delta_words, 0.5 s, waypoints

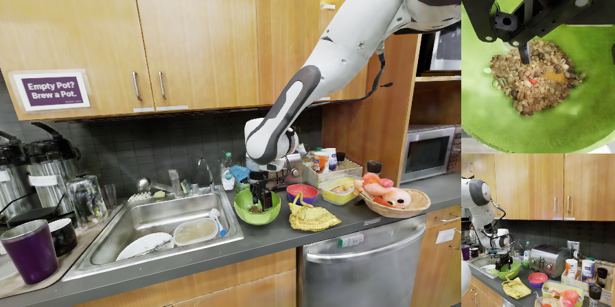R 87 348 553, 0 100 -1, 24 -1 -97, 87. Camera 409, -2 21 98, 100 8 0

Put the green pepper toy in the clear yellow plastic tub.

R up 10 away 7 tipaway 0 open 1
